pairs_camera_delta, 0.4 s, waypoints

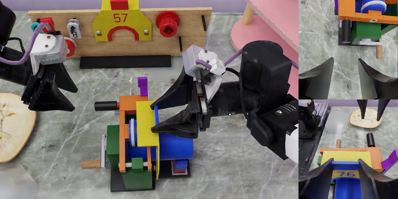R 15 31 530, -99 11 6, -6 -86 51, 44. L -162 -7 589, 84 29 45, 4 80 -59, 45. Camera 706, -1 -51 -86

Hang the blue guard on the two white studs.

R: position x=-1 y=-2 z=+0 rotation rx=+0.5 ry=+0.2 rz=+0.1 grip=-14 | L: position x=+0 y=+0 z=+0 grip=+1
